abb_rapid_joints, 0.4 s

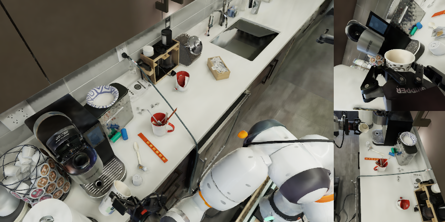R joints 43 25 17 -122 -121 109 27, 514 478 135, 99 6 -11, -7 -49 -87, 82. Camera 187 525 999, 43 -44 -79, -72 -69 -1
MoveAbsJ [42.7,25.5,16.6,-121.6,-120.7,108.7,27.0], vmax, fine, tool0;
g_MoveTo 81.7;

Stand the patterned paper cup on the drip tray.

MoveAbsJ [45.4,27.7,15.3,-115.9,-114.3,106.9,-0.9], vmax, fine, tool0;
g_MoveTo 81.9;
